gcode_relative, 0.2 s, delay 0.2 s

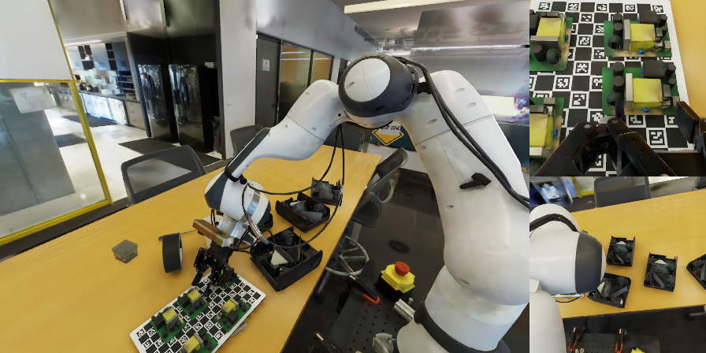R 527 253 36, -7 70 -71, 100 4 -6, 49. Camera 117 462 603, 59 -68 -42, -74 -67 4

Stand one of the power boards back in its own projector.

G91 G1 X3.0 Y-15.7 Z23.6 A0.2 B-0.1 C0.6 S48.3
